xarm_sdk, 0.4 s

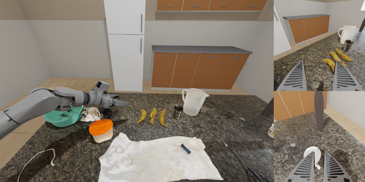R 298 -845 111, 60 -31 -73, -49 -87 -3, 30. L 447 119 181, 62 -61 -50, -70 -72 0, 99. Base. Camera -115 23 612, 84 1 -54, 1 -100 0
right.set_servo_cartesian([298.4, -845.0, 111.0, -177.9, -42.7, -30.5])
right.set_gripper_position(214)
left.set_servo_cartesian([447.3, 119.0, 180.8, 179.5, -60.3, -43.7])
left.set_gripper_position(701)
base.move(0.0, 0.0, 0.0)

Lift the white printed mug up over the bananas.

right.set_servo_cartesian([302.4, -846.2, 110.0, -177.0, -43.1, -31.6])
right.set_gripper_position(212)
left.set_servo_cartesian([447.4, 118.9, 180.9, 179.5, -60.3, -43.7])
left.set_gripper_position(708)
base.move(0.0, -0.1, 0.0)
